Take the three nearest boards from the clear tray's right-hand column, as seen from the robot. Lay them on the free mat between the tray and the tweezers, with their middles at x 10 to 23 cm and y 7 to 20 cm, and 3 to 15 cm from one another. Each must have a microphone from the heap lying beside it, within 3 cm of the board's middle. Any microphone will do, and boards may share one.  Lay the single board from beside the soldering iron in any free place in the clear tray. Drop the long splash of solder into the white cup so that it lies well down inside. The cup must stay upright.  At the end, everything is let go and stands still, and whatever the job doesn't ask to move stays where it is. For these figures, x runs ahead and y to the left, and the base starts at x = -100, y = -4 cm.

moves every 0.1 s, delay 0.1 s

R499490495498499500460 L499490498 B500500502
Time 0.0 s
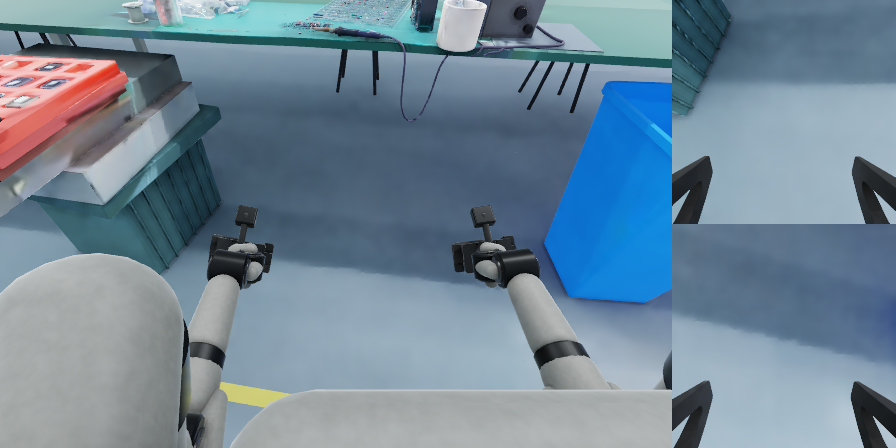C545 R584656379513568572598480501089e573601263 L441655379485566573597523499089e452601263

R499484487496498500460 L499482493
R498467480494495499460 L498466490
R497462472491493499467 L495459486
R496457467490493499483 L493453484
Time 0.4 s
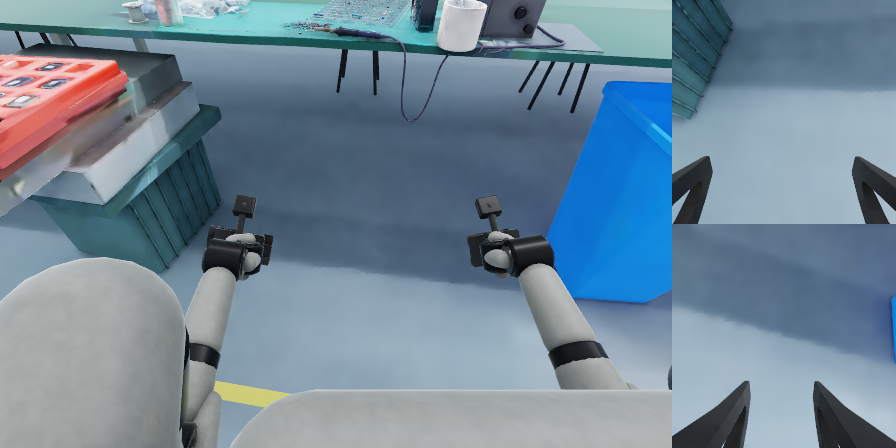C545 R584645375511571569598479507034e578600260 L442644378486566574597522499089e450601260

R498455467490493498495 L494452483e492501488
R500452467490493498500 L494450483e493499492
R501451468490493498500 L495450484
R499450469490493498500 L496450485
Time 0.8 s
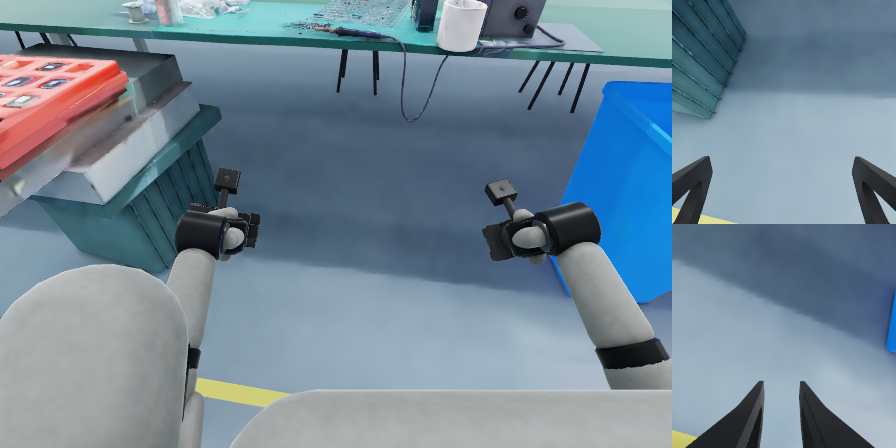C545 R581627361505581559596480520022e588595257 L439623372485566574597523499089e447601257

R499446472492493498500 L497449486
R500445471492493498500 L497447486
R505443467491489498500e548429497 L496443488
R507456475493493497500e530440495 L498466491
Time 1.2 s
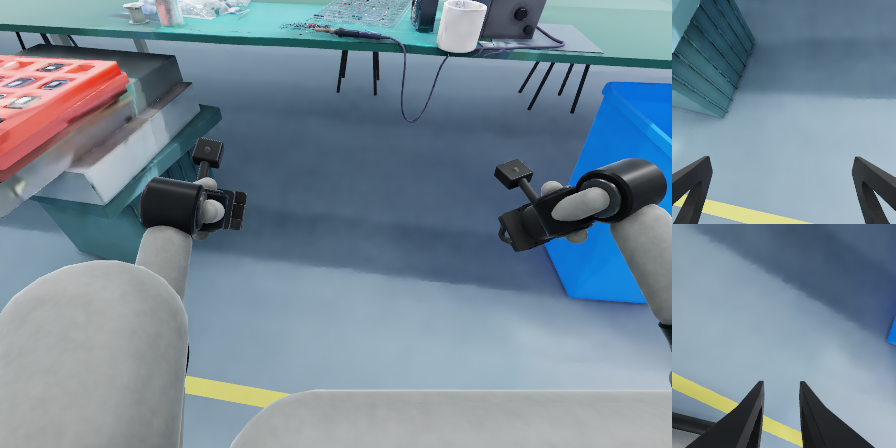C545 R578611350498587549593484533022e600585258 L437605366485567573597523499089e443598258

R510471491497501494500 L501484497
R500473485495497499500 L499474494
R496479484494499499500 L498481491e492467490
R504463482495495498500 L499463490e489464493
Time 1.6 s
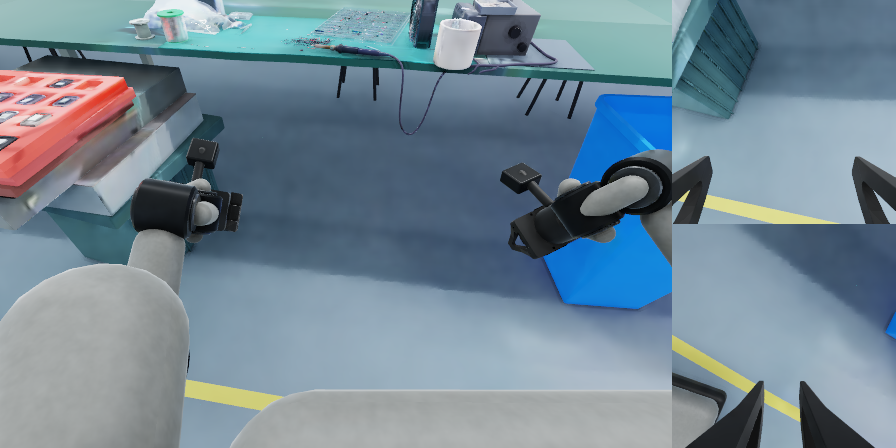C545 R580606349498590543590483540022e608575262 L437603369486567573598522498089e443596261

R501472487496497499500 L497471493
R502482493497501497500 L497484496
R500474486495498499500 L500475493
R498478484494500499500 L499481491
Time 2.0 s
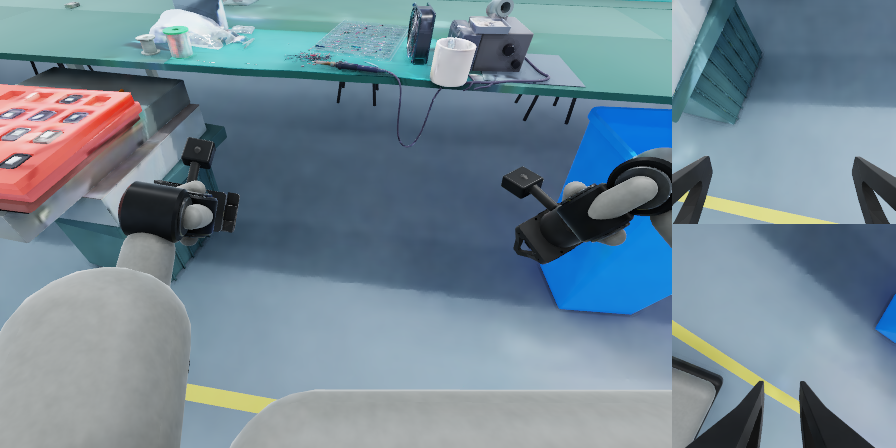C546 R579608345495593537588486545022e611571262 L436604369486566573598522499089e440596261

R504463482495496497500 L498462490
R500473487496498499500 L499472494
R500482492497501497500 L500483496
R501474486495498499500 L500476492
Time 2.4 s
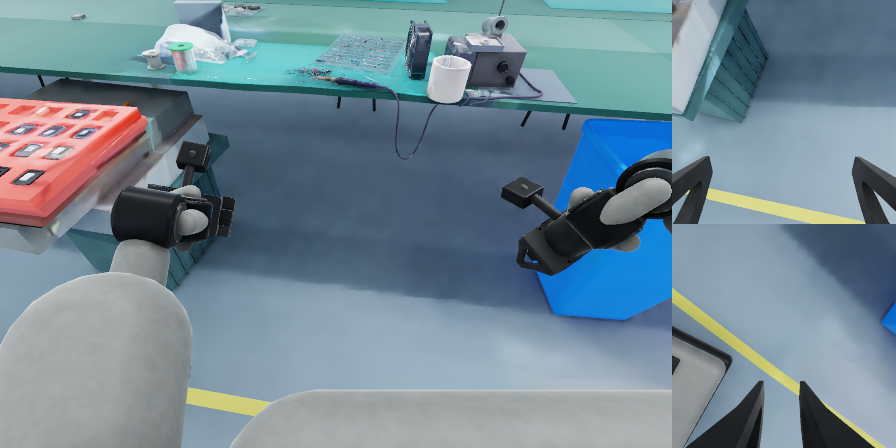C546 R583610338497594535586485549022e617570257 L439605365485565575597523499089e444599256

R497477484494499499500 L499480491
R503463483495496497500 L498463491e492463492
R498473486495499497500 L499472494e493464490
R500462481494495498500 L495462490
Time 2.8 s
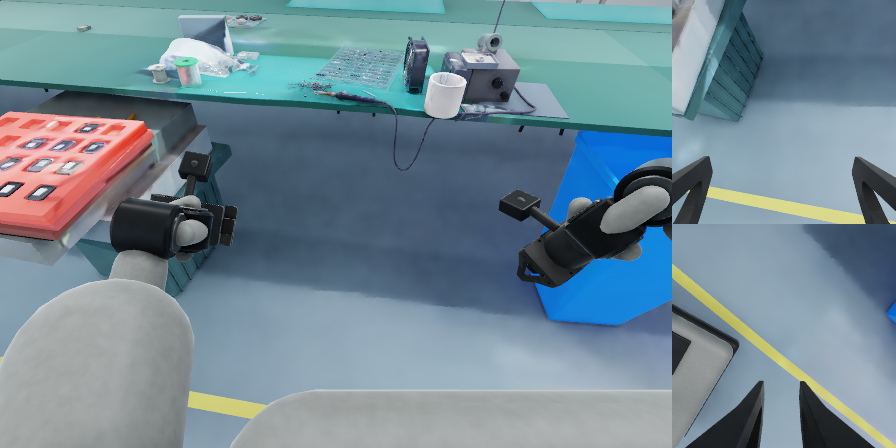C546 R580614332496596528584488553022e617571255 L437609362487566574598522498089e441602253

R500474486495498499500 L499475492
R502483494498502497500 L501485495
R499474486496498499500 L499473493
R497476484495499499500 L499480491
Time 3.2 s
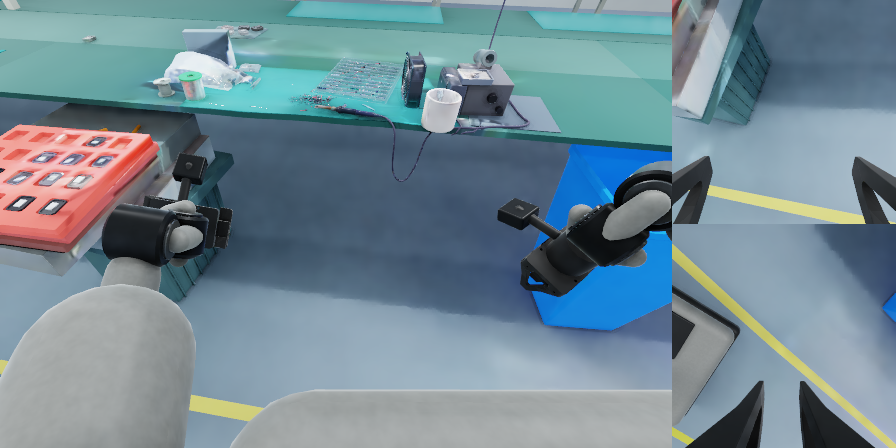C546 R580616325495598521582492556022e619565253 L436610358486566574597522499089e440600249

R502462482494495498500 L498463491
R499473486495498497500 L499472494
R502462484492496497500 L498462490
R498473486496499498500 L499475492
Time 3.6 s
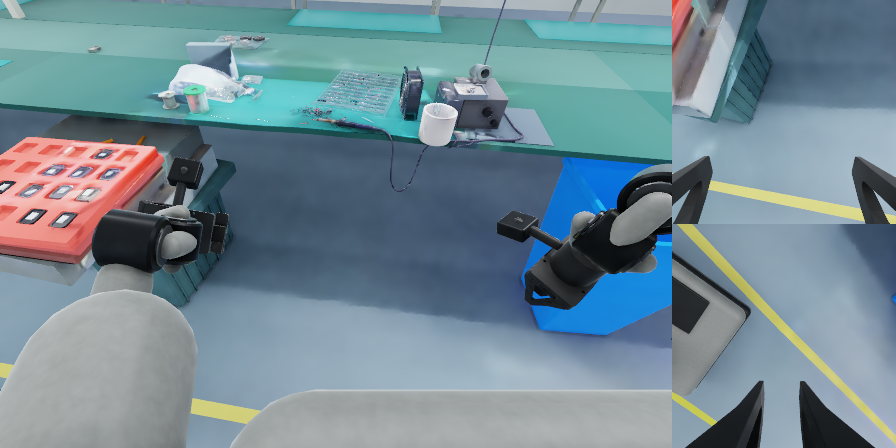C545 R579617321496599514579494562022e622561255 L436611357486566574598522499089e439602247

R501459483497497496500e504349514 L495464490
R500450473494495495500e495351507 L495451488
R506429466492493495500e489358495 L491445488498502501500
R511435480498496494500e489390490 L497465493
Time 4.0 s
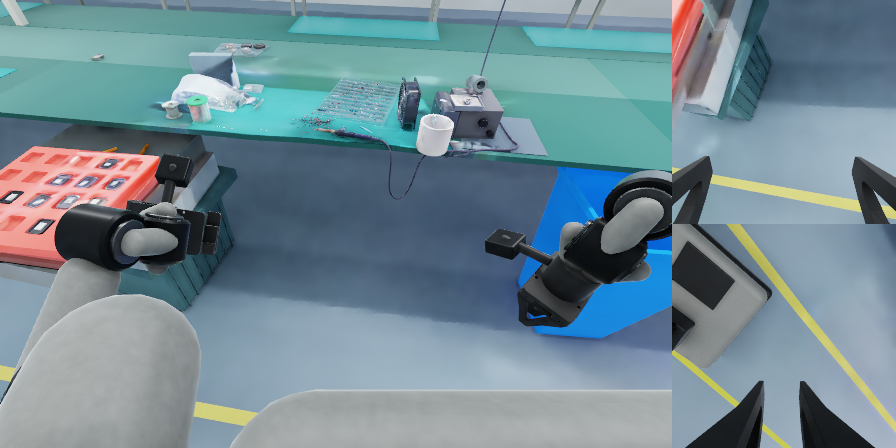C546 R574613319495600504574501567022e623537264 L433601357487567573598520499089e431592249

R511457488500499496500e492427491 L502482495501500503500
R506457487498497497500e495445492 L501476493499502500500
R502469493498497499500 L501478491498501499500
R499480498 L500481495501499503500
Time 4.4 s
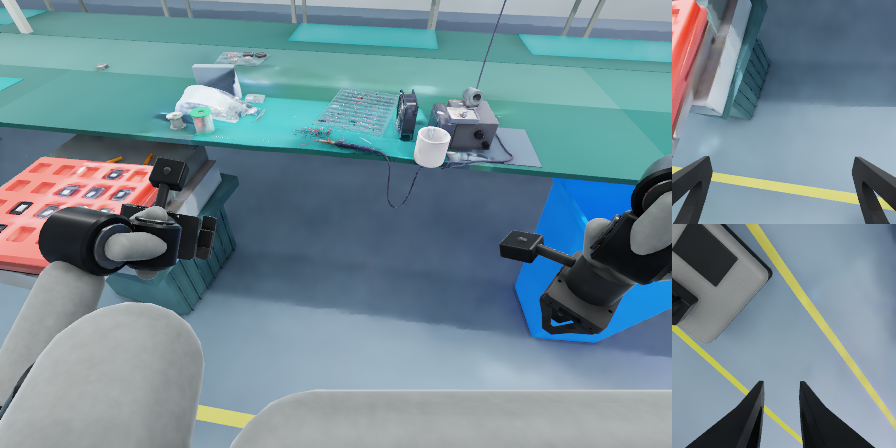C546 R578606307499600501572500569022e621519256 L433600350488567573598520497089e428589242

R501494499 L505495496
R500498497 L504499495
R500497499 L503496498e500496501
L502499499e499503503
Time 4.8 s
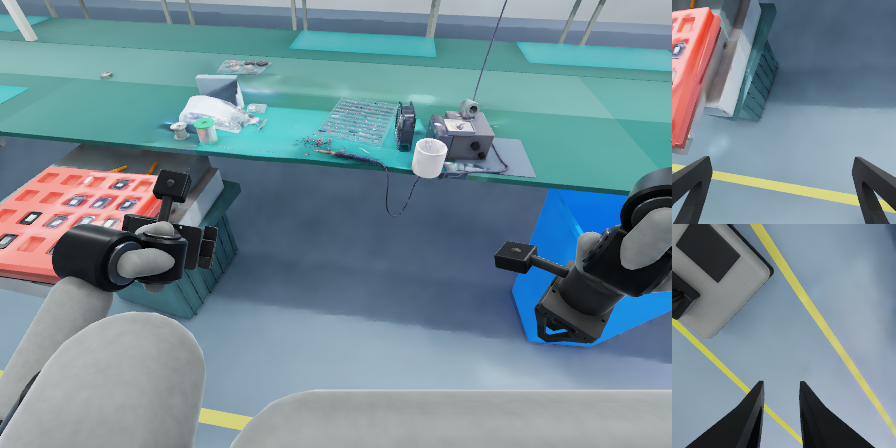C545 R576613308499600500570501571022e619523259 L430608350485566573597523500089e427591239

L502501499e499505503
L502501499e498505503
L502501499e499505503
L502500499e499505504
L502500500e499505504
Le499505504
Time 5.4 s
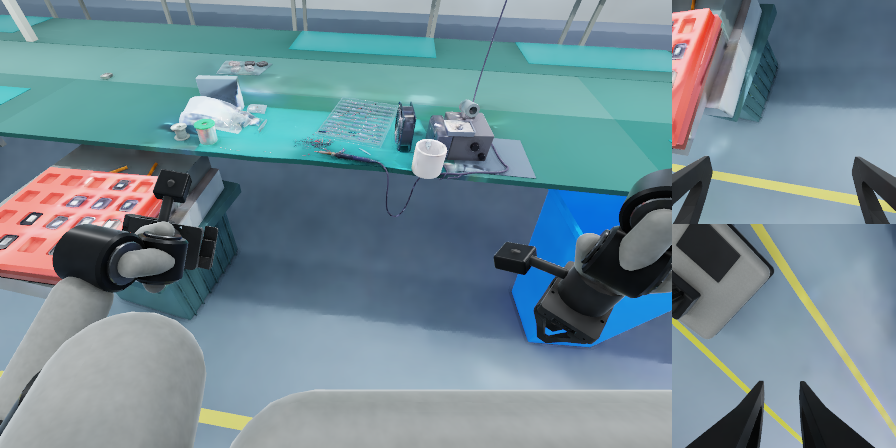C545 R576614308499600500570501571022e619524259 L430608350485566573597523499089e427591239

Le499505504
Le499505504
B505501501
B510501502
B514502502
B518503503
B519504503
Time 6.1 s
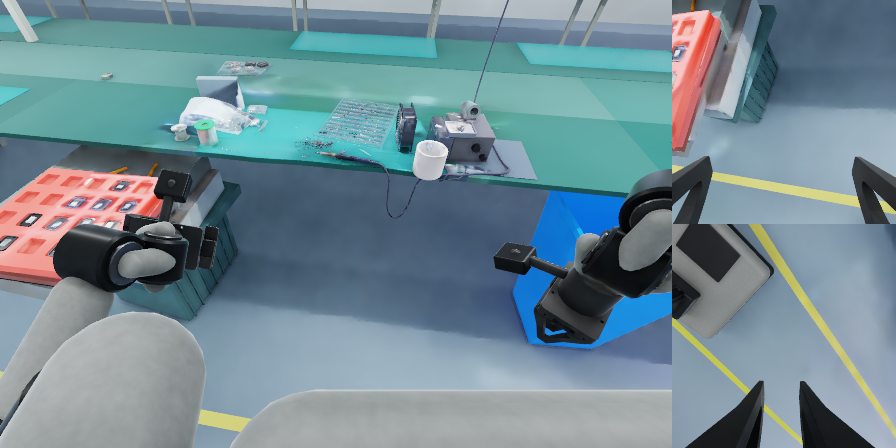C545 R576614309499600500570501571022e619524260 L430608350485566573597523499089e427591240

B519504503
B519504503
B519504503
B519504503
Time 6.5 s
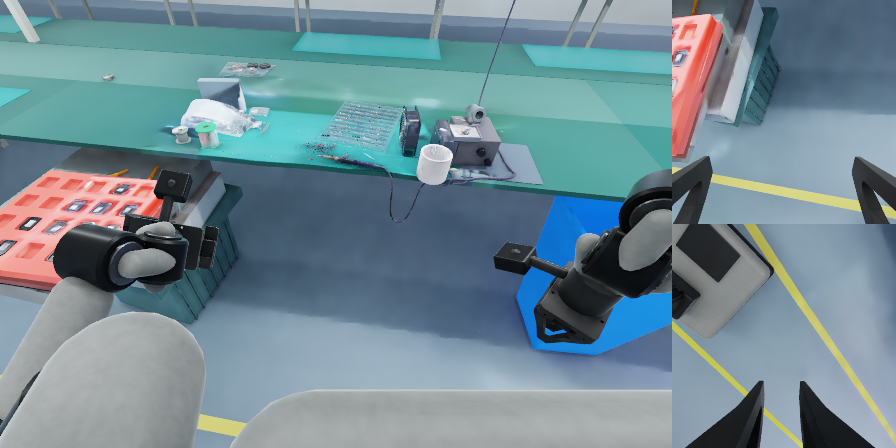C545 R578617306499600500571501571022e621527257 L433612349485566573597523499089e428595238

B519504504
B519504503
B519504503
B519504503
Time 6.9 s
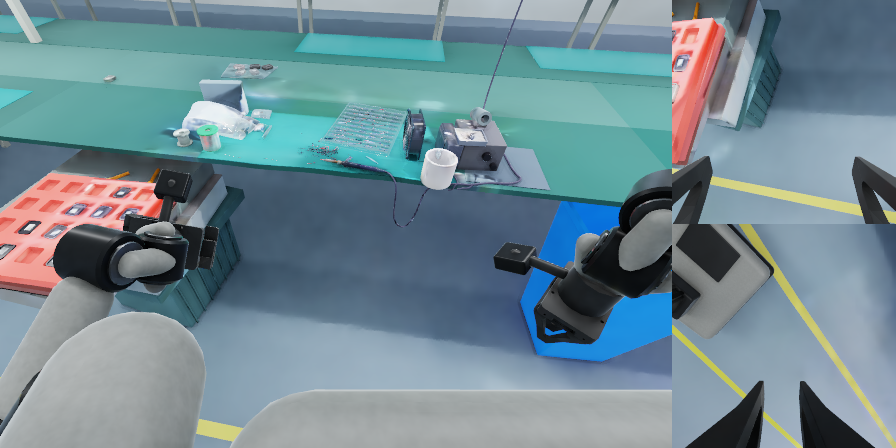C546 R579616308499600500571501570022e622526258 L434610351486566573597523498089e429594240

B519504503
B519504503
B519504503
B519504504
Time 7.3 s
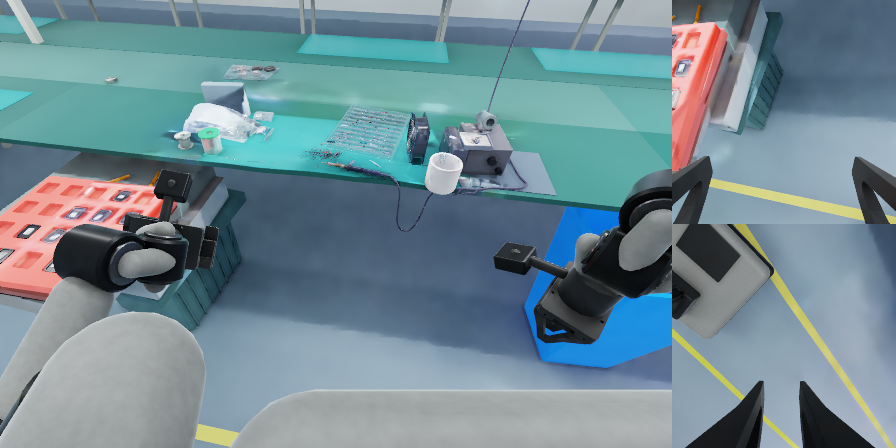C546 R580615305499600500571501570022e623525255 L435610348486566573597523498089e430593237

B519504503
B519504503
B519504503
B519504503
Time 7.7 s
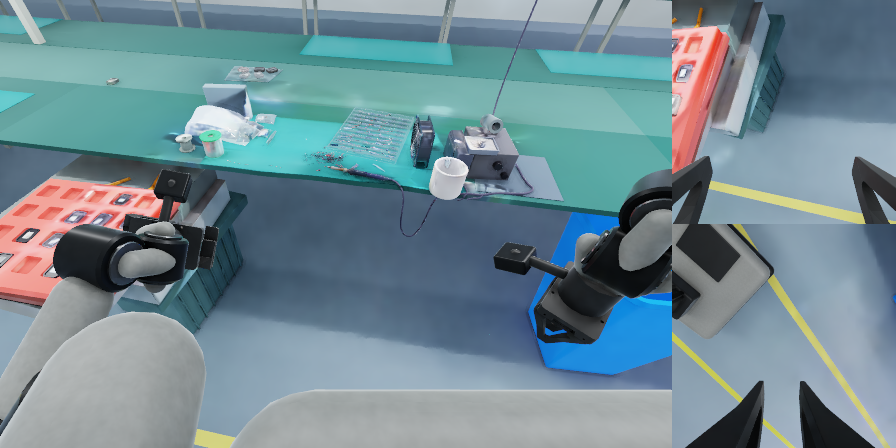C545 R578617313499600500571501571022e622527263 L433611355485566573597523499089e429594245

B519504503
B519504503
B519504503
B519504503
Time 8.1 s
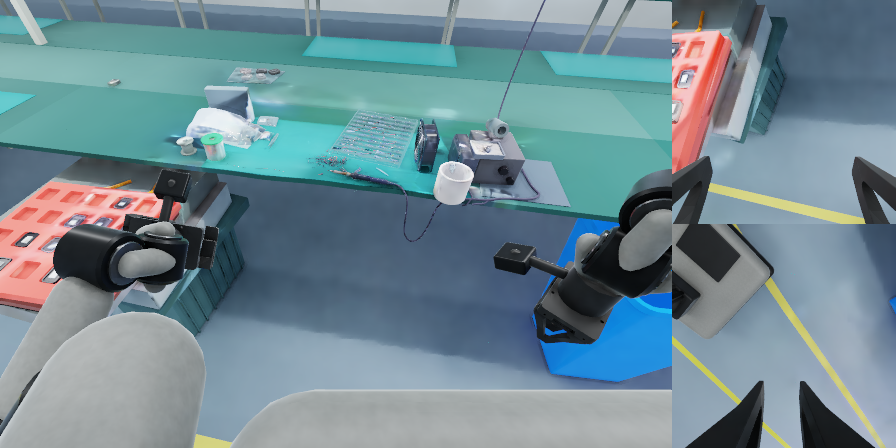C545 R574619309499600500570501571022e617529260 L428613351485566573597523499089e425596240

B519504504
B519504504
B519504503
B519504503
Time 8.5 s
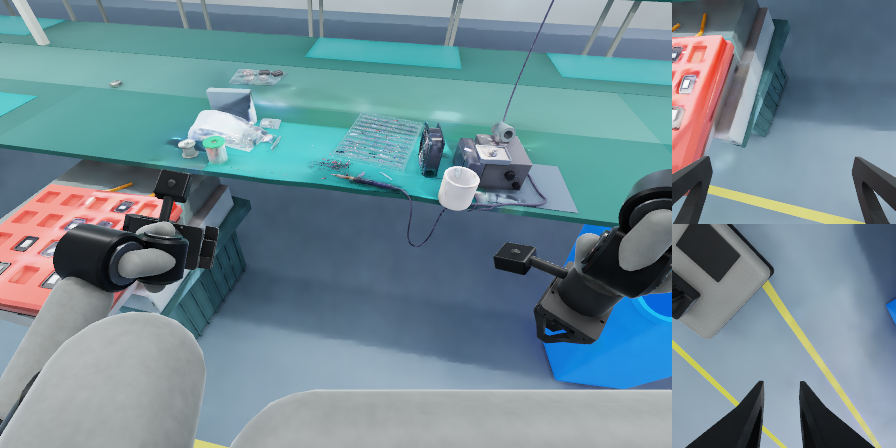C546 R574618311499600500571501571022e618528262 L429612354485566573597523499089e425596243

B519504503
B519504503
B519504503
B519504503
